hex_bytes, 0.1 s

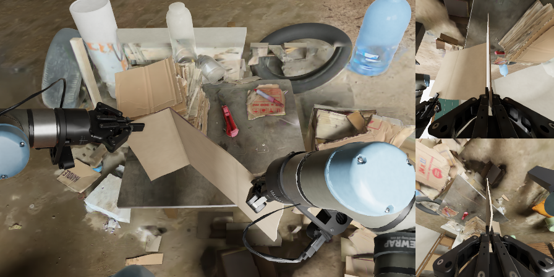R 46 545 323, -31 83 47, -71 12 -69, 4. L -211 532 481, 76 51 40, -41 -10 91, 4. Camera 864, -8 77 63, 100 10 0

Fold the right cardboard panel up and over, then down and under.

7EB81B80680C80E847FFB7E87FD8257B681B7B8FF9
